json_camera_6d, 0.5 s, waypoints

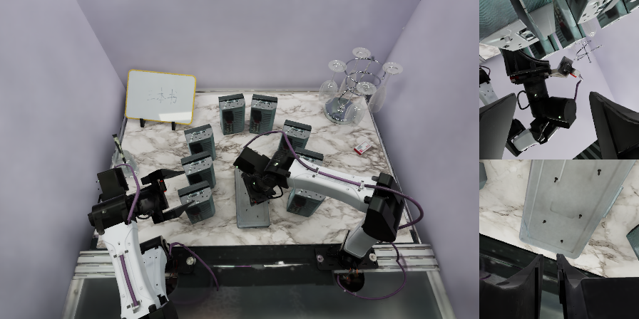R 49 134 863, -23 32 92, 92 -24 32, 17. L -159 83 754, 57 -17 80, -34 -94 5, 85. Camera 940, 1 -50 -87
{"right": {"position": [0.049, 0.134, 0.863], "rotation": [-0.319, -0.917, 0.238, 0.919, -0.237, 0.316], "gripper": 0.017}, "left": {"position": [-0.159, 0.083, 0.754], "rotation": [-0.746, 0.300, 0.594, -0.340, -0.939, 0.048], "gripper": 0.085}}

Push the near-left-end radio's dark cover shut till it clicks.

{"right": {"position": [0.061, 0.164, 0.874], "rotation": [-0.336, -0.839, 0.429, 0.940, -0.271, 0.206], "gripper": 0.017}, "left": {"position": [-0.149, 0.107, 0.789], "rotation": [-0.622, 0.501, 0.601, -0.350, -0.865, 0.359], "gripper": 0.084}}
